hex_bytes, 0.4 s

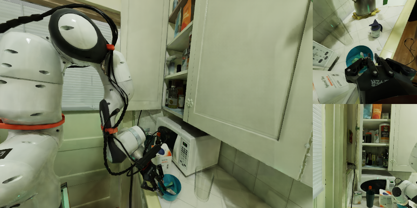R 59 460 406, 68 66 -32, -61 27 -75, 22. Camera 515, 1 13 99, 100 -7 0

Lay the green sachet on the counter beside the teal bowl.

84378C7B3621700A78BFF
